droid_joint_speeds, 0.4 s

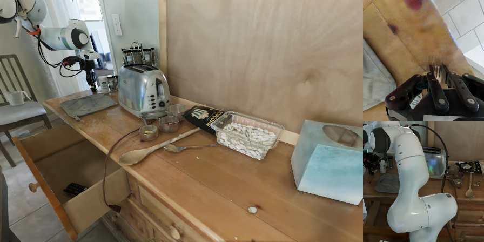R joints 31 45 15 -77 -13 119 75, 546 493 13, -2 0 -100, 43 90 -1, 21. Camera 282 -590 339, 57 66 -48, 75 -66 -1

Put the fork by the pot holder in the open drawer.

[0.00, -0.08, 0.02, -0.06, 0.01, -0.01, 0.02, 1.00]
